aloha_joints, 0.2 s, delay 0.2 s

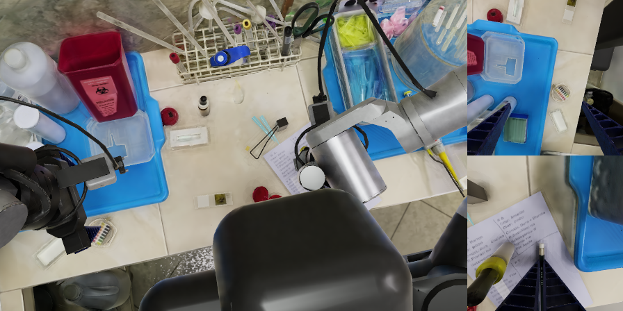R joints 73 -154 -78 -146 -76 72 19, 231 -184 17, 19 -13 -97, -5 -99 12, 6. L joints 78 108 102 -135 119 76 123, 240 253 158, 4 -24 -97, -99 -17 0, 102. Camera 123 28 950, 17 -4 -98, -21 -98 0
[1.367, 1.878, 1.778, -2.350, 2.083, 1.318, 2.154, 0.99, 1.275, -2.691, -1.355, -2.546, -1.323, 1.251, 0.328, 0.06]

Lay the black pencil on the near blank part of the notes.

[1.367, 1.878, 1.778, -2.350, 2.083, 1.318, 2.154, 1.00, 1.278, -2.694, -1.353, -2.544, -1.318, 1.251, 0.336, 0.17]
